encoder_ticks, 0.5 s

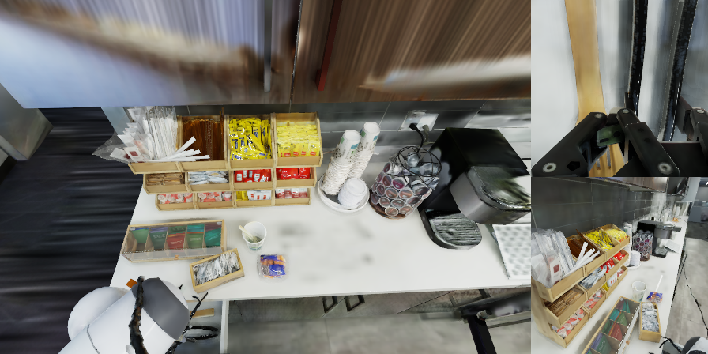R joints 51 41 0 -137 -19 177 -24, 255 367 -140, -1 0 -100, -100 -6 1, 40. Camera 160 -2 943, 61 0 -79, 1 -100 1
2623,2514,2050,487,1836,4067,1770,40

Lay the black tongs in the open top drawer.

2623,2515,2050,489,1836,4068,1771,79
